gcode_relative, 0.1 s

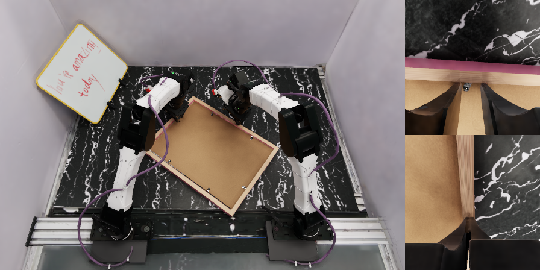R 427 -112 36, 21 25 -95, 79 -61 2, 0. L 457 137 26, 19 26 -95, 85 -53 3, 24. Camera -189 33 957, 51 0 -86, 0 -100 0

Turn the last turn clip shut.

T2 G91 G1 X1.2 Y-0.5 Z4.7 A-0.1 B-0.2 C0.0 S24.8
